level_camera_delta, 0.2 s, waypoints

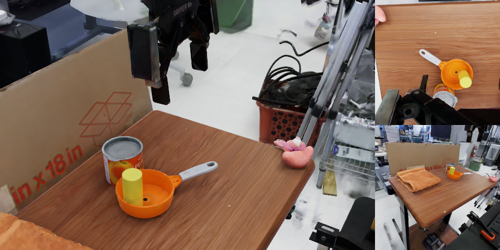R -6 273 525, 9 100 2, -51 6 -86, 88. Camera 491, 0 53 85, 100 0 0

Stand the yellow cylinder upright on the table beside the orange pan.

R462529507499502505500
